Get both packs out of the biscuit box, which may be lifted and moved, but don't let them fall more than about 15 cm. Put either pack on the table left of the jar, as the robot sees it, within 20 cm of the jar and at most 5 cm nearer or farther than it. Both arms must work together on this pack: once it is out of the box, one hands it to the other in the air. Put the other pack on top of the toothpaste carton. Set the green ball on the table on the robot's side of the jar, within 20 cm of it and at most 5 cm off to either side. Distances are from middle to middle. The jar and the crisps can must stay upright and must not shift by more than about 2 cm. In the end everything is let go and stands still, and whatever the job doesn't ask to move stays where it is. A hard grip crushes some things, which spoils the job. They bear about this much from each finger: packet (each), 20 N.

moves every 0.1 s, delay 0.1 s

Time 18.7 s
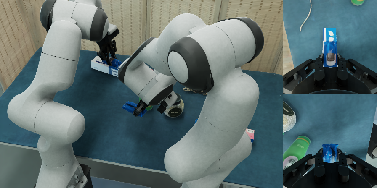C543 R498732470464590522447500415036e540594384 L463742567530594483451500413035e446626472

L500500500500499500528
L500499500500500500524
L499497500500500500515
L495485502500500500506
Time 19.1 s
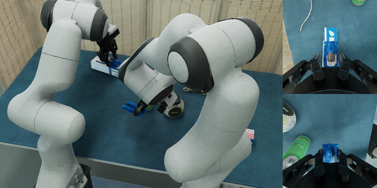C543 R498732470464590522447500415036e540594384 L464743567530594484452500412061e446626472

L491475503
L492468492499500499500
L497470479498500498500
L506482456497501496500
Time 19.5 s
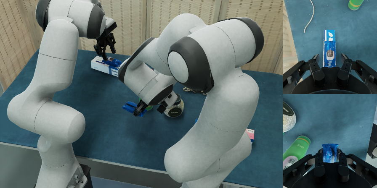C543 R498732470464590522447500415036e540594384 L461733566531593483452500412064e444621468

L512489443497501495500
L515493435497501495500
L514493439498501495500
L514491440497501494500
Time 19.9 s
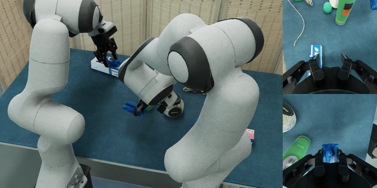C543 R498732470464590522447500415036e540594384 L466728544537590478450499413064e441609455

L514492440497500494500
L514492439498500494500
L515492438498501494500
L514492439497501494500
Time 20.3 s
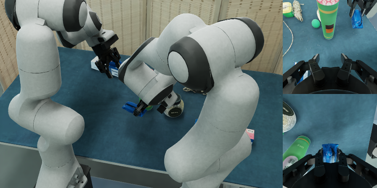C543 R498732470464590522447500415036e540594384 L473724519545585473449499414064e435600439

L514492440497501494500
L515492440498500494500
L515492439498500494500
L512493449498500496500
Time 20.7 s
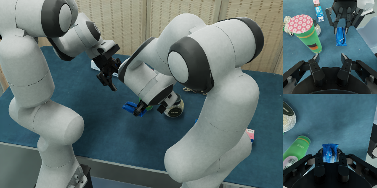C543 R498732470464590522447500415036e540594384 L479720493552580468448500415064e428595423

L510494460498500497500
L506497481
L502500493
L499501502
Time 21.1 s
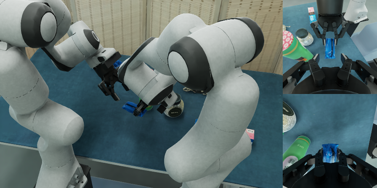C543 R498732470464590522447500415036e540594384 L482718480554577466447500415064e423594412

hold
hold
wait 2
L504505497
L507511494
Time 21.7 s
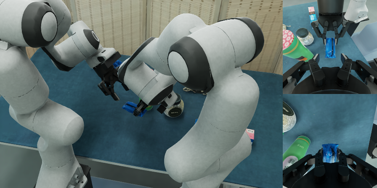C543 R498732470464590522447500415036e540594384 L482719480554577466447500415064e423594413

L514521490
L518526489
L518525490
L516522492
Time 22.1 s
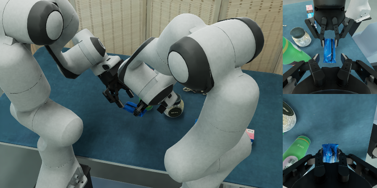C543 R498732470464590522447500415036e540594384 L487727476554577466447499415064e426594417

L510513496
L506507497
L502501500500500500472
L501500500500500499472
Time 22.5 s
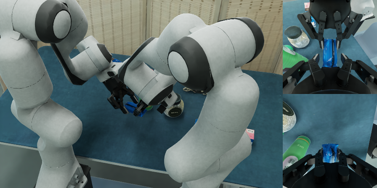C543 R498732470464590522447500415036e540594384 L491732474554577466447500415062e430595421

L501500500500500500476
L500501500500500500486
hold
hold
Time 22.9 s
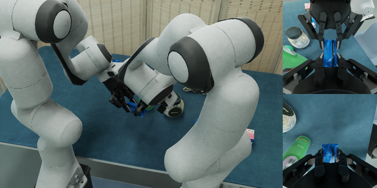C543 R498732470464591522447500415036e540594384 L491731474555576466447500415036e430595421

hold
R500500501500500500532
R500500501500500500532
R500499500500500500529
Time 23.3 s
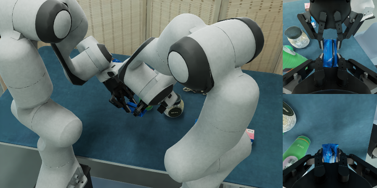C543 R498732470464590522447500415044e540594384 L491732474555577466447500415036e430595421

R501499499500500500519
R506488496500500500510
R510477494
R526466492497504499500 L498506511
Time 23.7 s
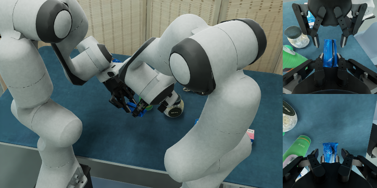C543 R499729470463590522447500415068e542594380 L491732474554577466447500415036e431595423

R538465492495509498500 L495514522
R548477504490516497500 L492525538500499500500
R546488515487522498500 L491530544
R541501531484526497500 L495530539
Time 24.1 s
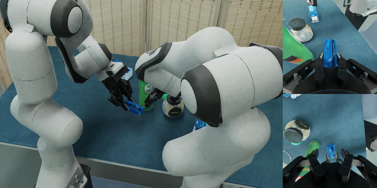C543 R514716470468593520433493426068e546595362 L488739484554577467448500415036e436598432

R536505539484527497500 L498530531
R530508543483528496500 L503526517
R530510544483528496500 L505523510
R527510546483528497500 L504515503
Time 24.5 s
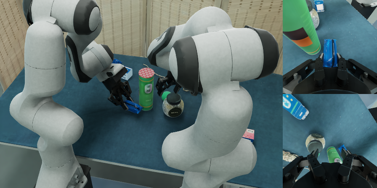C543 R530719485478597509409483463068e543594380 L487750495554577466448499415036e444605447

R523512547484528497500 L501509502
R513517549485525497500 L500503501
R505521550486523497500
R494522544489517498500
